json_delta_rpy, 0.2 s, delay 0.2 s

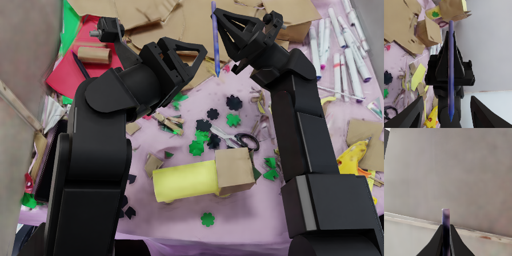R 668 -24 232, 49 79 37, 1 42 -91, 6. L 567 24 249, 65 -69 -33, 1 -42 91, 49. Camera 288 38 657, 38 -3 -92, -1 -100 3

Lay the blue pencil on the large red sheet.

{"right": {"grip": 0.04}, "left": {"position": {"x": 14.7, "y": -13.6, "z": -4.8}, "rotation": {"roll": -0.4, "pitch": 0.3, "yaw": -0.3}, "grip": 0.38}}
